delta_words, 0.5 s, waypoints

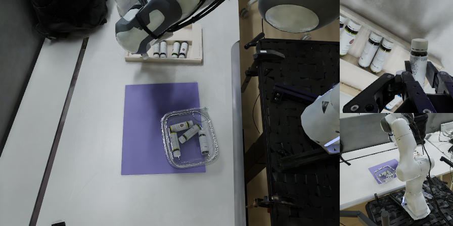R -103 762 649, 0 99 17, -89 8 -45, 23. Camera 842, 0 89 46, 100 0 0

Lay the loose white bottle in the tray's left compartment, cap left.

R left 12 up 5 away 55 tipaway 6 cw 31 tipleft 5 close 22
